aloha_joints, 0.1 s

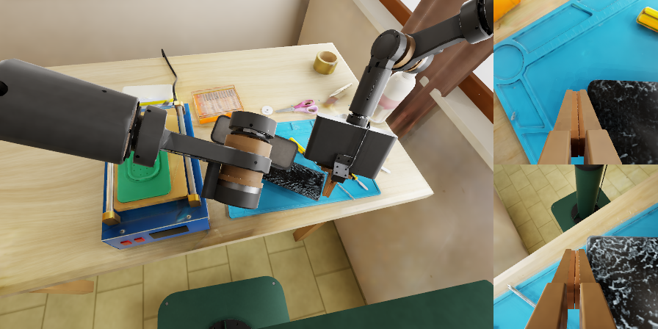R joints 41 73 108 89 -11 61 -141, 354 -248 44, -53 25 -81, 50 86 -6, 0. L joints -37 115 18 -82 -82 64 -82, 471 -112 44, 44 -19 -88, -49 -87 -6, 0. Base. Head -11 60. Camera 190 -11 489, 48 -15 -86, -17 -98 8
[-0.652, 2.006, 0.316, -1.437, -1.437, 1.115, -1.433, 0.00, 0.708, 1.269, 1.892, 1.555, -0.200, 1.059, -2.465, 0.00, 0.000, 0.000, 0.000, -0.194, 1.048]

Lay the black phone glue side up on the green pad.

[-0.655, 1.982, 0.301, -1.459, -1.437, 1.112, -1.409, 0.00, 0.723, 1.272, 1.896, 1.560, -0.186, 1.064, -2.440, 0.00, 0.000, 0.000, 0.000, -0.193, 1.048]
